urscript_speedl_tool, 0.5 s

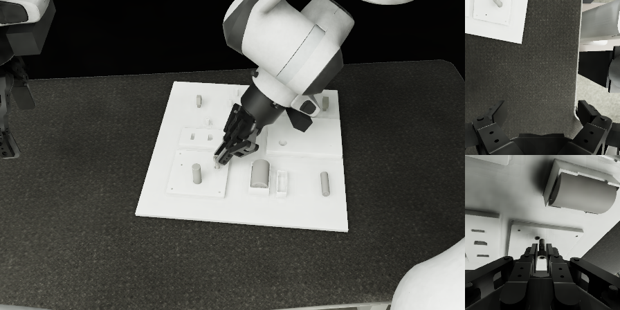R -24 651 600, -56 80 -20, 17 -12 -98, 12. L -276 410 426, 2 100 -4, 9 -4 -100, 85. Camera 706, -1 74 67, 100 1 0

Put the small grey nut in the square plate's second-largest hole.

speedl(in_tool([0.001, -0.001, 0.001, 0.00, 0.00, 0.00]), a=5) # right
rq_move(255) # right
speedl(in_tool([0.000, 0.000, 0.000, 0.00, 0.00, 0.00]), a=5) # left
rq_move(0) # left
